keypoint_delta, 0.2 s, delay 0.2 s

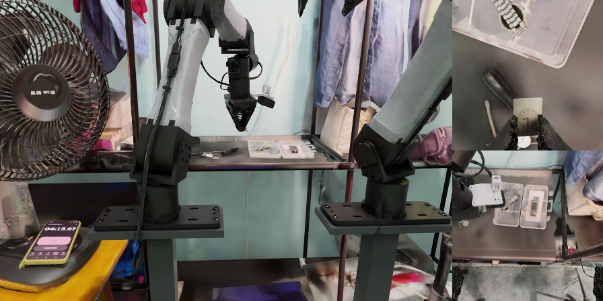R 205 -123 702, -5 72 69, 100 0 7, 94. L 43 159 879, 6 98 17, 28 15 -95, 16. Camera 251, 0 25 97, 100 0 0

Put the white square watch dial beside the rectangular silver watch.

R500500500500500500500500500 L572516506513496510527496503
